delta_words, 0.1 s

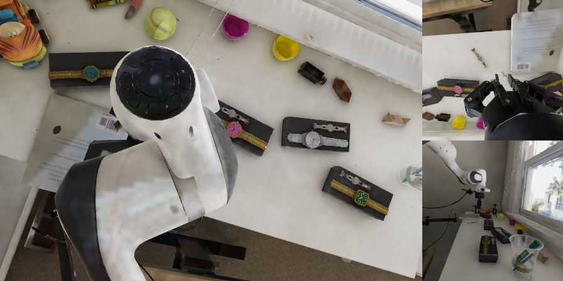R 23 632 70, 3 100 -1, -93 3 36, 32. Camera 709, 21 98 7, 98 -21 0

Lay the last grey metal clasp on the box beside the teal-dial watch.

R right 23 down 2 near 38 ccw 14 tipleft 2 close 1
